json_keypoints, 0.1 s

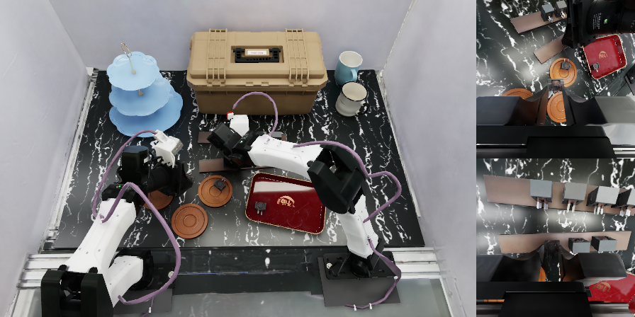R 342 26 37, 57 0 -82, 1 -100 1, 31. L 244 181 108, 53 -61 -58, -56 -77 30, 31. Camera -164 50 946, 49 -3 -87, -5 -100 0
{"right": {"points": [272.8, 26.1, 135.1, 341.5, 51.5, 36.7, 342.0, 0.5, 37.1]}, "left": {"points": [179.8, 255.0, 178.5, 229.4, 161.8, 115.9, 257.9, 201.1, 100.7]}}

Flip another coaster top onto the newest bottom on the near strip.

{"right": {"points": [273.1, 25.8, 135.0, 341.9, 45.7, 36.6, 342.3, 5.7, 37.0]}, "left": {"points": [180.4, 255.1, 177.7, 232.2, 166.1, 112.9, 254.7, 197.0, 100.9]}}
